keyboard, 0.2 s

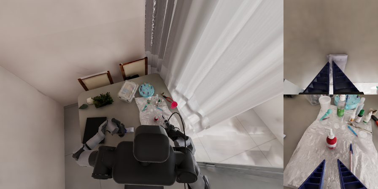R 190 1119 271, -42 64 64, 84 0 55, 29. L -171 1225 233, 26 96 3, -10 0 99, 8. Camera 1239, -1 88 47, 100 1 0

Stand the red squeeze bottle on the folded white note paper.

R> a3 f5 w5 z40 L> x8
